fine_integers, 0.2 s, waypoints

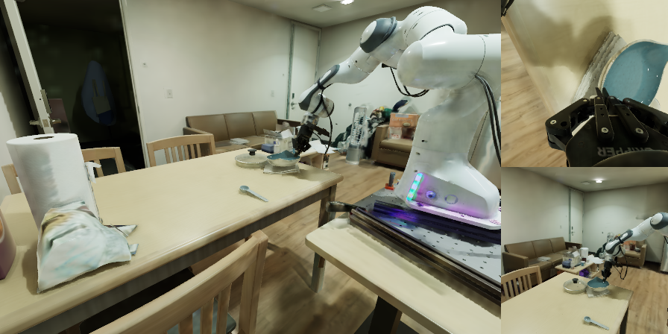R 632 -210 70, 1 43 -90, 24 87 42, 5. Camera -137 706 406, 75 -58 -33, -61 -79 0
63151,-20981,6993,-3654,-29992,-6874,511

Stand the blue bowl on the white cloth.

63153,-20449,7653,-3501,-29691,-7759,0
